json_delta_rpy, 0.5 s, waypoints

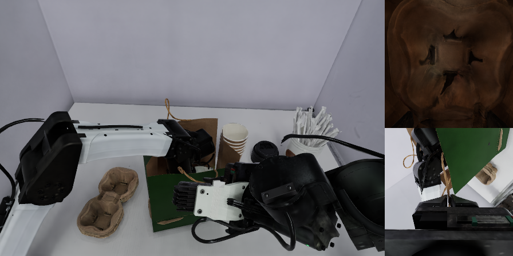R 108 -22 326, 63 62 -47, -66 10 -75, 4. L 244 22 60, -2 -12 -99, -95 -30 6, 75. Camera -149 14 676, 75 -1 -66, 2 -100 3

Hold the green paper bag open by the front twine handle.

{"right": {"position": {"x": 0.1, "y": -1.4, "z": -3.5}, "rotation": {"roll": -1.2, "pitch": 0.2, "yaw": 0.2}, "grip": 0.02}, "left": {"position": {"x": 3.9, "y": -8.9, "z": 25.9}, "rotation": {"roll": -2.7, "pitch": -1.2, "yaw": -0.5}, "grip": 0.82}}
